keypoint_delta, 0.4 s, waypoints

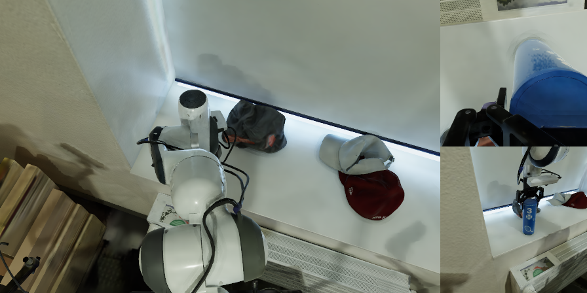R -54 1145 543, 1 100 0, -91 1 42, 88. Camera 1311, 1 89 45, 100 -1 0

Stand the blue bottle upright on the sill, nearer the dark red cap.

R498499496497500501498498502
